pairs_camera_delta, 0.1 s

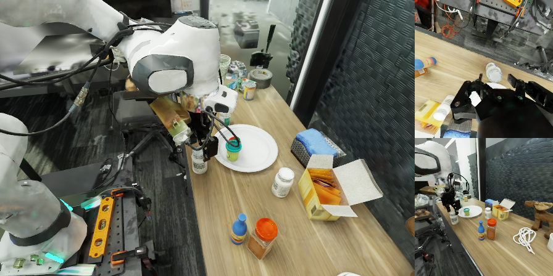R -22 37 634, -2 72 70, -51 -60 61, 69. Camera 549, 0 -72 -69

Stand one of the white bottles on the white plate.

position x=-2 y=+2 z=+1 rotation rx=-0.1 ry=+0.7 rz=-0.8 grip=-4
